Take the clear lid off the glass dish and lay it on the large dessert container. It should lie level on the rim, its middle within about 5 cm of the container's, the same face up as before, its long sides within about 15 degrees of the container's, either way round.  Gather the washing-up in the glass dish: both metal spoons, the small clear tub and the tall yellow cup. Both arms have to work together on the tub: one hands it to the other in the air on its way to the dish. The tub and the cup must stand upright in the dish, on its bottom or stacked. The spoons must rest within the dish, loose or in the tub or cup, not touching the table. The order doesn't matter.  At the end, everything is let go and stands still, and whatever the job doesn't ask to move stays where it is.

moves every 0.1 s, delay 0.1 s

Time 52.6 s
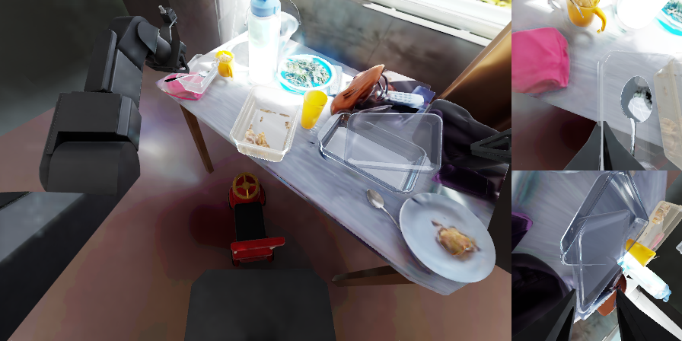C560 R633612327434565537427433488038e642553240 L452601391535581547592482464001e428578291

R505512503e498499509
R505504501
R502501499
R501501499
R501501499
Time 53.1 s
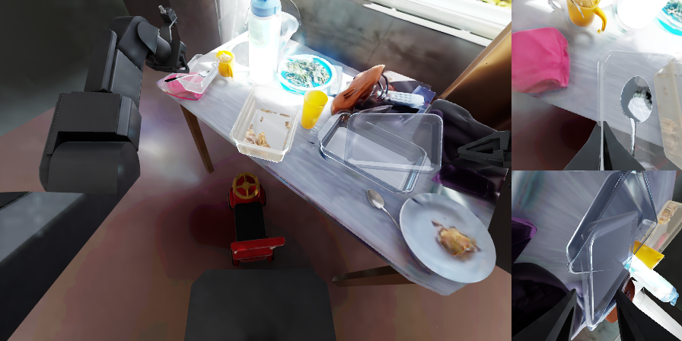C560 R634615328435566536426434489038e640556244 L452601391535581547592482464001e428578291

R501501499
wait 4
R496505502
R492511505
R484520509500500499500
R476527513
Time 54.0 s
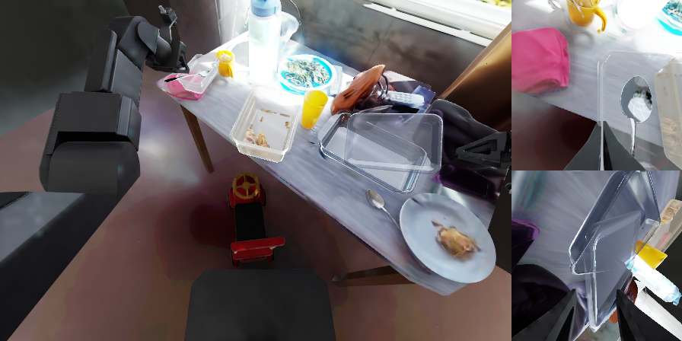C560 R633619330436567538425435490038e639557245 L452601391535581547592482464001e428578291

R477523511501499500500
R484518509
R493509504500500499494
R498502502500500500494
R498500501500499500488
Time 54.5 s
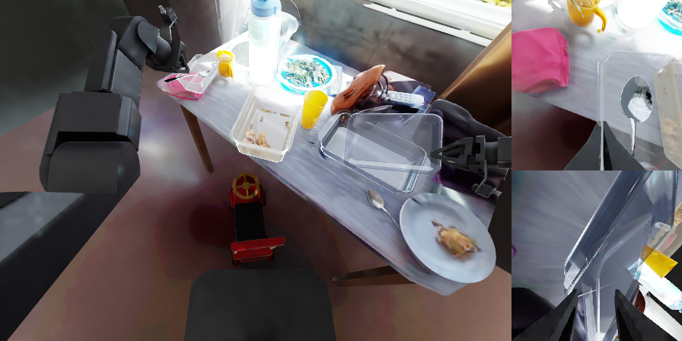C560 R626626333436567539425435489032e636562249 L452601391535581547592482464001e428578291

R498500502500500500488
R497500502500500500488
R497500501500499500489
R497500500500499500490
R497500501500500500490
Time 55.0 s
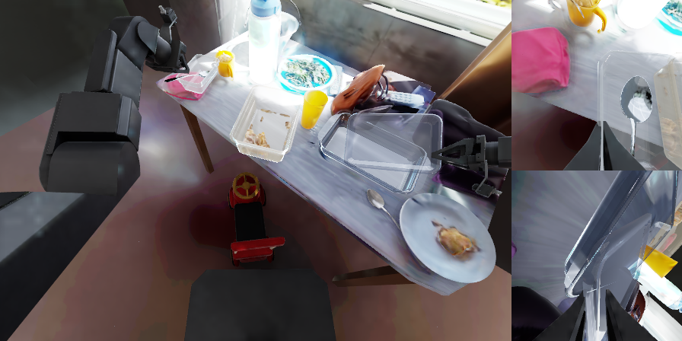C560 R626626333436567539425435489017e636562249 L452601391535581547592482464001e428578291

R498501500500500500494
R499502499500500500494
R499502499500500500494
R500501499499500499504
hold
